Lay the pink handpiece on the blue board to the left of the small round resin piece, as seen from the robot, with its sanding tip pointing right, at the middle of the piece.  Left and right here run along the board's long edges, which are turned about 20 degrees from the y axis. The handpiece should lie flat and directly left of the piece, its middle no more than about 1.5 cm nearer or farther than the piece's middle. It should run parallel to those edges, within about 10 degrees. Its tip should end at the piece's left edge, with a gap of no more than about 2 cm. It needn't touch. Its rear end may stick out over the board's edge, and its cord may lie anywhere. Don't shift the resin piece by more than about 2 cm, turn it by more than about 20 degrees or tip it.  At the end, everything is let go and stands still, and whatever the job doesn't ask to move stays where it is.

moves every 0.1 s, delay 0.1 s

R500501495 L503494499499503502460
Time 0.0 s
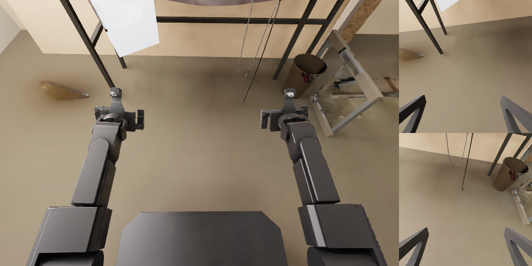C559 R571628350507554584599483503099e580604231 L434629347489555582599515503092e428603230

R501504489498500500500 L506489499498507503460
R501507479496500500500 L512478499497513506472
R501511471495500500500 L509469499497515509492
R502512468495500500500 L510462502498517510500
R503510470495500500500 L514460503498517509500
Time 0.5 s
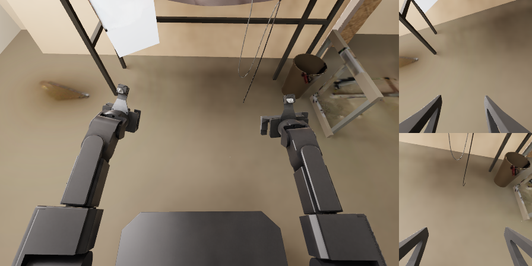C559 R570632340506559580599484504099e580604225 L441621345501564577594526477056e421600233

R504507471495501500500 L515461503498517508500
R505507471495501499500 L515463501498517508500
R504508470496500499500 L513464501498517509500
R505508470496500500500 L514465501497517509500
R506509469495501500500 L514465501497517509500
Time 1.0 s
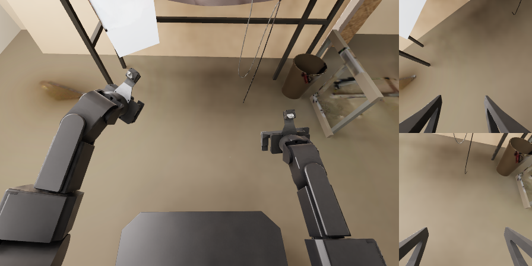C559 R570636328506565576599484505099e581604215 L449609343513572568580533450056e412594242

R505508471495501499500 L515465501498517508500
R504508471495500499500 L514466500497517509500
R504508470495500499500 L514467500497517509500
R505508469495500499500 L513466502497517509500
R505508470495500499500 L513468500496517509500
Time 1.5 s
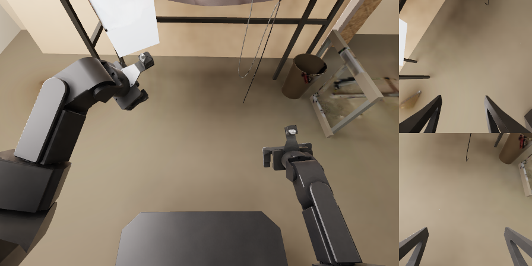C559 R571640315506571571599484507099e581602204 L458595342522581555555537425056e405584257

R505508470495501499500 L512469501497516509500e480460537
R505508470495501500500 L512471500496516508500e479454537
R504508470495500500500 L507473499496516511500
R504508470495500500500 L510473501495516510500
R504508470495500499500 L514474500494516509500e491445538
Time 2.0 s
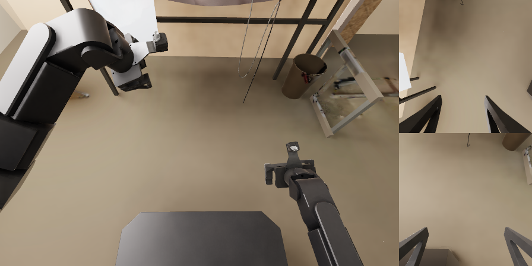C559 R571645300507576564599485508099e582598193 L469579339526589538519534408056e399562276

R504508470495500499500 L510474503496515510500e488433537
R504508470495500499500 L504474502496515511500
R505508470495500499500 L507475501494515511500
R505508470495500499500 L511475501494515510500e508434529
R505508469495500499500 L511473503496515510500
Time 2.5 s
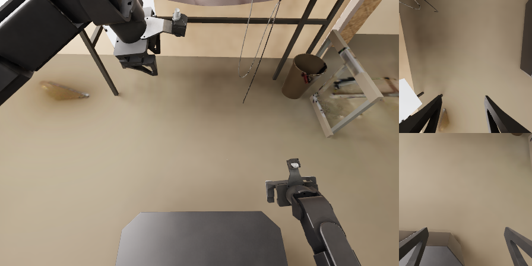C559 R571650287506581558599486509099e582594184 L475566338519596522486525404056e401534292

R505508470495500499500 L511473502496515510500
R505508470495500499500 L517476500494516509500e525439522
R505508470495500499500 L518473502495516509500
R505507472495500499500 L514473504496513509500
R504504480497500499500 L510484504497508505500e522460508
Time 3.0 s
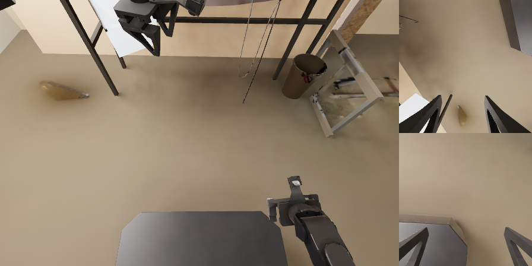C559 R571654274506585552599486510099e582590176 L482554337510599509457512411056e410508301

R504503485498500499500 L507488503498507505500
R504503485497501499500 L505487502498507505500
R504504484497501499500 L510486501497506504500e523467503
R504503486 L510487501498505503500e522465501
R504502488498500499500 L504488503500504504500
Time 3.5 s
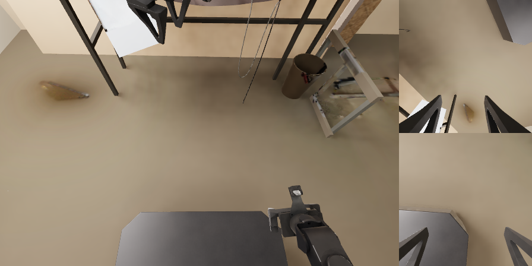C559 R572655269507586550599486510099e582587173 L484549337503600504446505416056e419494303

R504502488 L504491501499503502500
R504502489498500499500 L505494500498503502500
R503502489 L507491500498504502500e520473498
R503502490497500499500 L507490501499504502500e522469496
R503502492 L501490505502502504500
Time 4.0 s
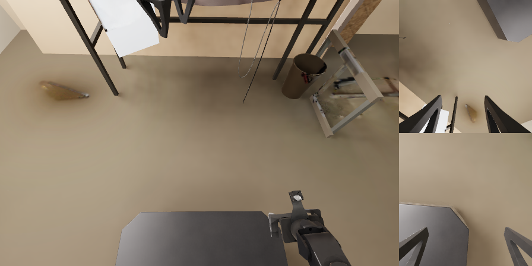C559 R572656266507587548599487511099e582586171 L487546336500600500440500420056e425485303

R503501494 L501496503
R503500495
R503500495 L502499501
R503500495 L502499501
R503500495 L502500501
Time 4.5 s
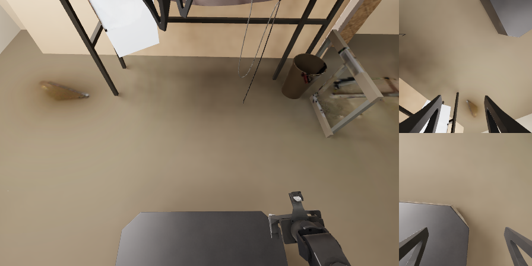C559 R572657265507588547599487511099e582586171 L486545337499600501440500420056e428482302

R503500497
R502499500
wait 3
B505499500
B510498500
B515497500
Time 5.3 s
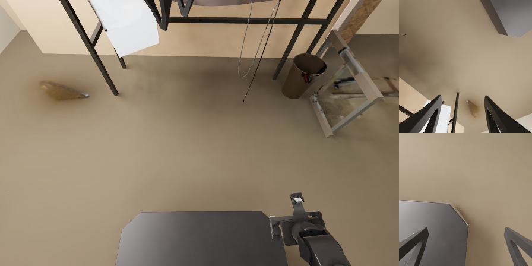C559 R572657264507588547598486510099e582585171 L487545337499600501440500420056e428482303

B518496500
B520495500
B520495500
B520495500
B519495500
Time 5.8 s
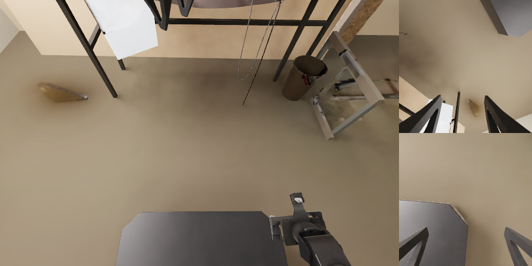C559 R573657264507588547598486511099e582585170 L487545337499600501440500420056e428482302

B519495500
B519495500
B519495500
B520496500
B520496500
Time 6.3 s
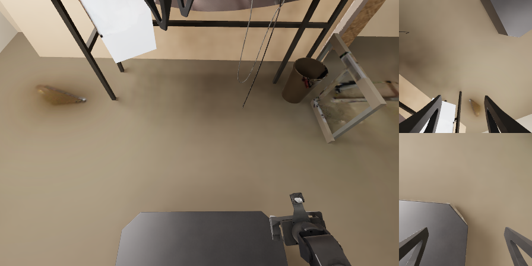C559 R573657264507588547598486511099e582585170 L487545337499600501440500420056e428482302

B520496500
B520495500
B520495500
B520495500
B519495500
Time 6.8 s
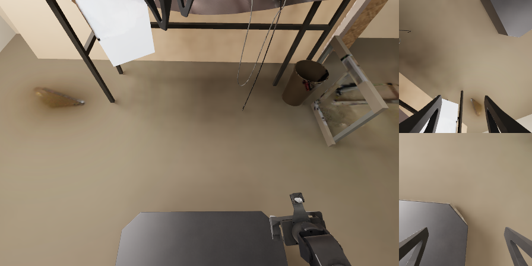C559 R573657264507588547598486511099e582585170 L487545337499600501440500420056e428482302

B519495500
B519495500
B519495500
B520495500
B520495500
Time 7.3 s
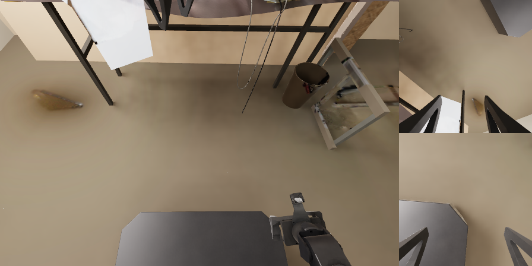C559 R573657264507588547598486511099e582585170 L487545337499600501440500420056e428482302

B520495500
B520496500
B520496500
B519496500
B519495500
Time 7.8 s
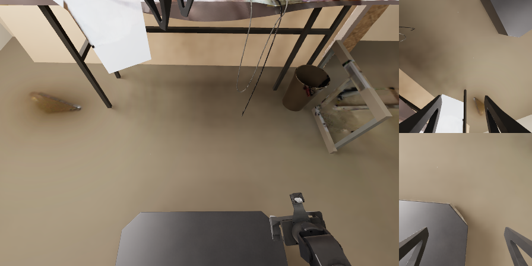C559 R573657264507588547598486511099e582585170 L487545337499600501440500420056e428482302

B519495500
B520495500
B520495500
B520495500
B520495500
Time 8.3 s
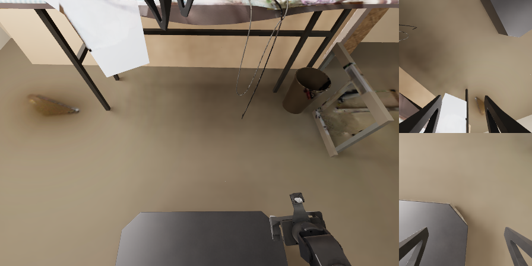C559 R573657264507588547598486511099e582585170 L487545337499600501440500420056e428482302

B520495500
B519495500
B519495500
B519496500
B519496500
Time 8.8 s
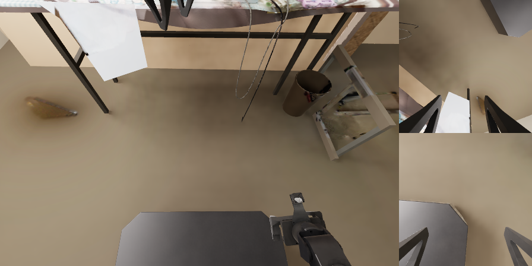C559 R573657264507588547598486511099e582585170 L487545337499600501440500420056e428482302

B520496500
B520495500
B520495500
B520495500
B520495500
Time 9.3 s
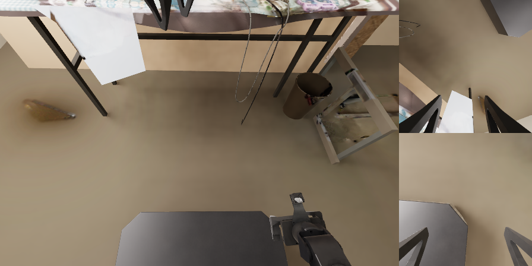C559 R573657264507588547598486511099e582585170 L487545337499600501440500420056e428482302

B520495500
B519495500
B519495500
B519495500
B519495500
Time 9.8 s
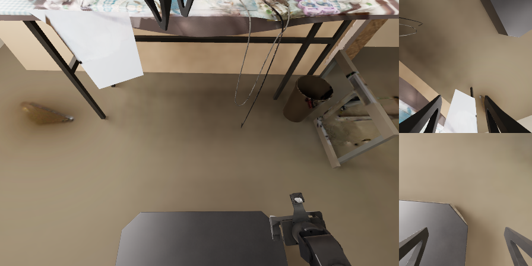C559 R573657264508588547598486511099e582585170 L487545337499600501440500420056e428482302

B520496500
B520496500
B520496500
B520495500
B520495500
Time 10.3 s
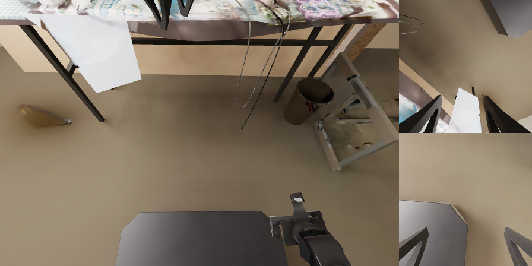C559 R573657264508588547598486511099e582585170 L487545337499600501440500420056e428482302

B520495500
B519495500
B519495500
B519495500
B519495500
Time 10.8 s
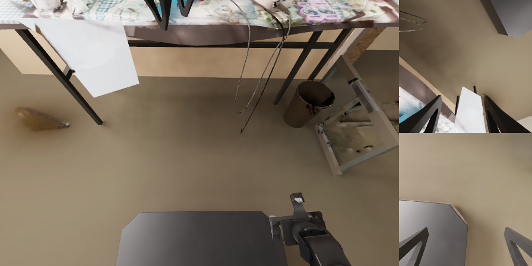C559 R573657264508588547598486511099e582585170 L487545337499600501440500420056e428482302

B520495500
B520495500
B520496500
B520496500
B520496500
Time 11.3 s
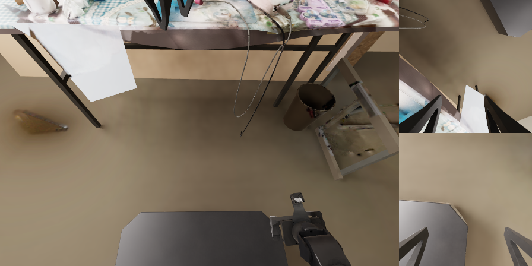C559 R573657264508588547598486511099e582585170 L487545337499600501440500420056e428482302

B520495500
B519495500
B519495500
B519495500
B519495500
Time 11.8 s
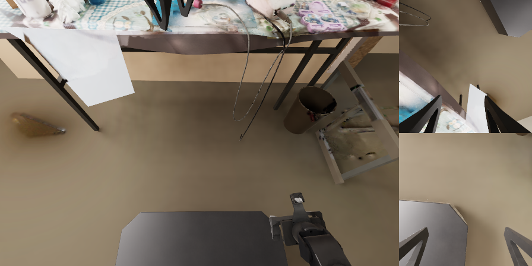C559 R573657264508588547598486511099e582585170 L487545337499600501440500420056e428482302

B520495500
B520495500
B520495500
B520495500
B520495500
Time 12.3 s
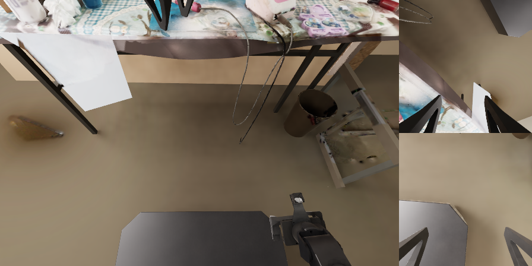C559 R573657264508588547598486511099e582585170 L487545337499600501440500420056e428482302

B520496500
B519496500
B519496500
B519495500
B519495500
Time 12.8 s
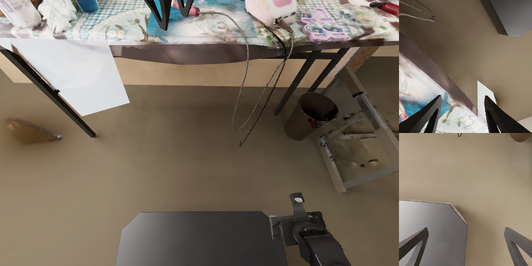C559 R573657264508588547598486511099e582585170 L487545337499600501440500420056e428482302

B520495500
B520495500
B520495500
B520495500
B520495500
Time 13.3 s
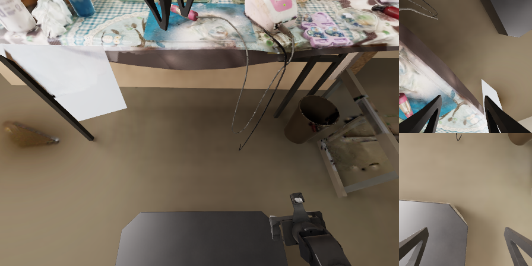C559 R573657264508588547598486511099e582585170 L487545337499600501440500420056e428482302

B520495500
B519495500
B519495500
B519496500
B519496501
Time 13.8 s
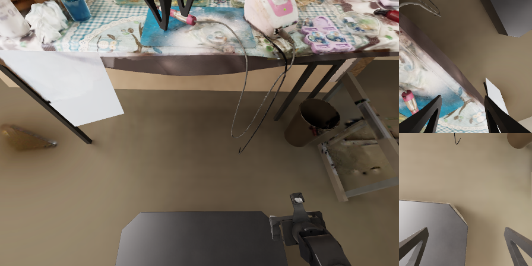C559 R573657264508588547598486511099e582585170 L487545337499600501440500420056e428482302

B520496500
B520495500
B520495500
B520495500
B520495500
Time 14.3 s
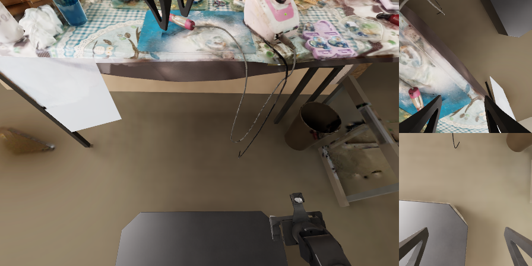C559 R573657264508588547598486511099e582585170 L487545337499600501440500420056e428482302

B520495500
B519495500
B519495500
B519495500
B519495500
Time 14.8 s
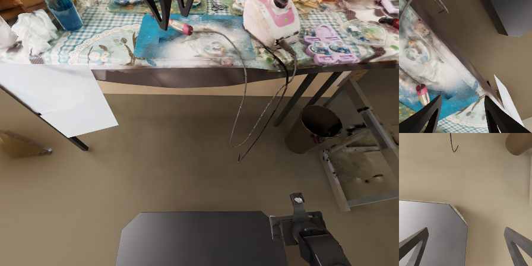C559 R573657264508588547598486511099e582585170 L487545337499600501440500420056e428482302

B520496500
B520496500
B520496500
B520495500
B520495500
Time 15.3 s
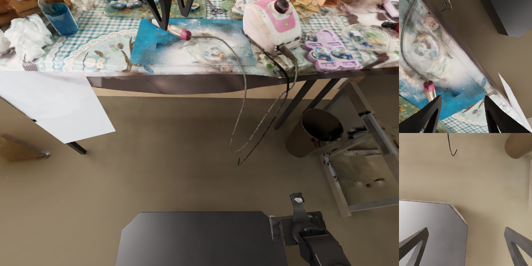C559 R573657264508588547598486511099e582585170 L487545337499600501440500420056e428482302

B519495500
B519495500
B519495500
B520495500
B520495500
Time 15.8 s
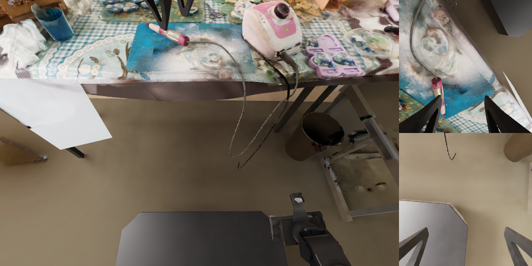C559 R573657264508588547598486511099e582585170 L487545337499600501440500420056e428482302

B520495500
B520495500
B520495500
B515496500
B510498500
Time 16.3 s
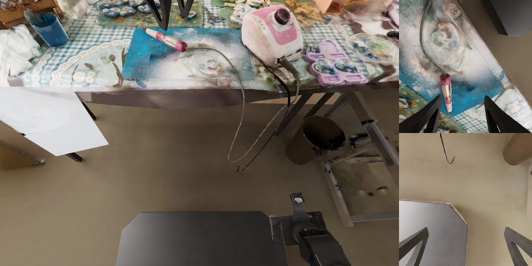C559 R573657264508588547598486511099e582585170 L487545337499600501440500420056e428482301

B505498500
hold
hold
hold
L497504505
L495509511
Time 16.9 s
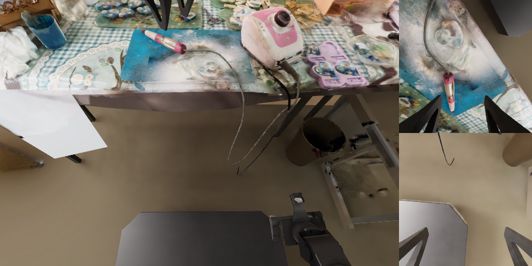C559 R573657264508588547598486511099e582585170 L486546338499600501439500421056e428483303

L492519521500497499500
L491523524500496499500e504517508
L494518517499497499500e506509505
L494511516500497500500
L495512515
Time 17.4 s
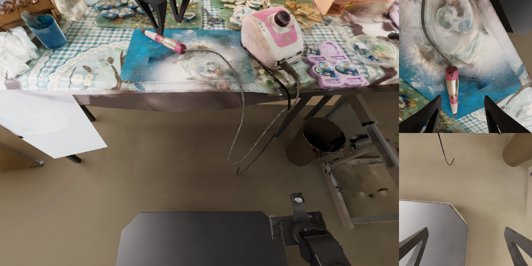C559 R573657264508588547598486511099e582585170 L482553346499600502442501419056e429489305

L496515514
L497513511499498500500
L499508510
L498506508
L499508507
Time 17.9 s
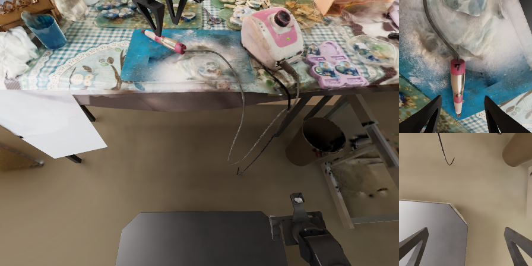C559 R573657264508588547598486511099e582585170 L480557351499600502443501418056e430493307

L499508506
L500508506499498500500e505504502
L499507506e504503502
L498505505
L498504503
